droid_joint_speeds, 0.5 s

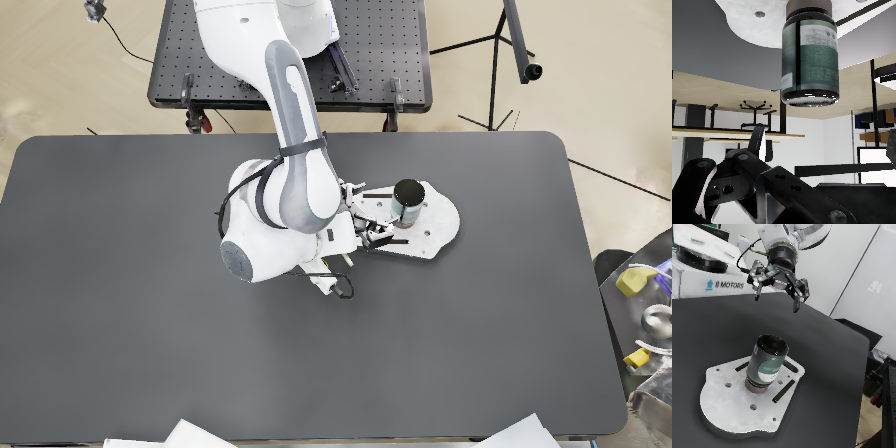R joints -17 45 19 -92 30 92 -142, 519 165 182, -55 67 -50, -77 -64 0, 88. Camera 1031 79 1109, -45 0 -89, 0 100 0

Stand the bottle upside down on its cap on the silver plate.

done
